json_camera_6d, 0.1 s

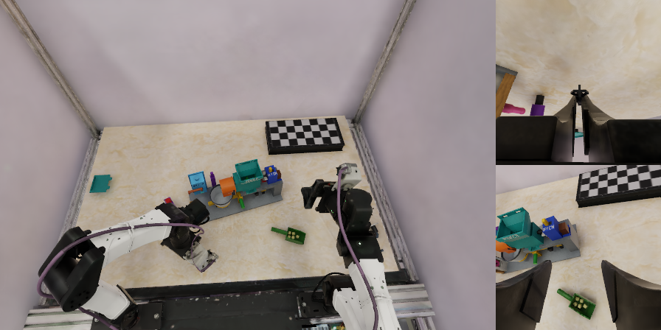R 203 74 866, -25 -60 76, 94 3 34, 70. L -237 255 945, -9 54 83, -56 66 -49, 9. Camera 983, 0 -56 -83
{"right": {"position": [0.203, 0.074, 0.866], "rotation": [0.221, -0.803, -0.553, 0.941, 0.028, 0.336], "gripper": 0.070}, "left": {"position": [-0.237, 0.255, 0.945], "rotation": [0.822, 0.514, -0.246, -0.563, 0.663, -0.493], "gripper": 0.009}}

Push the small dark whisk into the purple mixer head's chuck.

{"right": {"position": [0.203, 0.074, 0.866], "rotation": [0.221, -0.803, -0.553, 0.941, 0.027, 0.336], "gripper": 0.071}, "left": {"position": [-0.243, 0.255, 0.954], "rotation": [0.868, 0.461, -0.186, -0.488, 0.720, -0.493], "gripper": 0.000}}
